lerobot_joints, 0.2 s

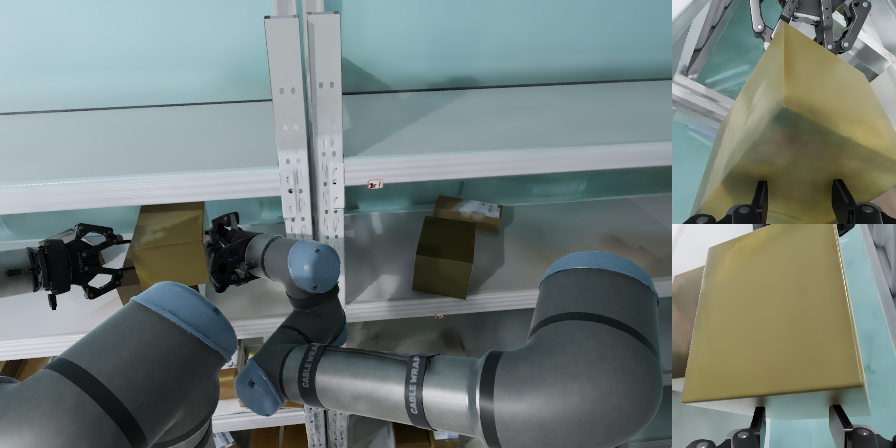R joints -28 -104 -100 6 79 -74, 508 273 190, 60 74 -31, 35 10 93, 48. L joints -27 -83 -98 -138 26 203, 476 418 190, 65 -70 -30, -53 -14 -83, 47. Camera -181 -5 696, 83 4 -55, 3 -100 -2
{"right_j1.pos": -27.7, "right_j2.pos": -104.2, "right_j3.pos": -100.3, "right_j4.pos": 6.3, "right_j5.pos": 78.8, "right_j6.pos": -74.3, "right_grip.pos": 54, "left_j1.pos": -26.6, "left_j2.pos": -83.2, "left_j3.pos": -97.7, "left_j4.pos": -137.9, "left_j5.pos": 26.4, "left_j6.pos": 202.5, "left_grip.pos": 54}

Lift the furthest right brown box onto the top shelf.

{"right_j1.pos": -26.6, "right_j2.pos": -101.0, "right_j3.pos": -104.1, "right_j4.pos": 6.8, "right_j5.pos": 77.8, "right_j6.pos": -73.9, "right_grip.pos": 54, "left_j1.pos": -26.1, "left_j2.pos": -80.5, "left_j3.pos": -99.5, "left_j4.pos": -140.5, "left_j5.pos": 27.4, "left_j6.pos": 204.3, "left_grip.pos": 53}
